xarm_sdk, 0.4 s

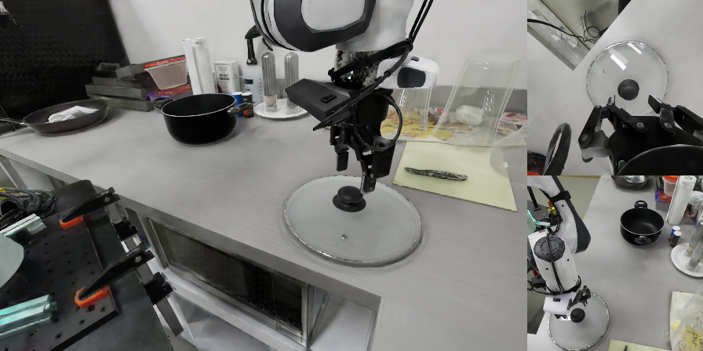R 544 -243 84, -1 0 -100, 40 91 -1, 75. Camera 192 -449 350, 51 67 -54, 76 -64 -8
arm.set_servo_cartesian([544.1, -242.8, 83.8, -179.7, -0.2, 156.2])
arm.set_gripper_position(729)

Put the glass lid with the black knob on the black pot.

arm.set_servo_cartesian([543.5, -241.2, 64.4, -179.8, -0.2, 156.3])
arm.set_gripper_position(734)
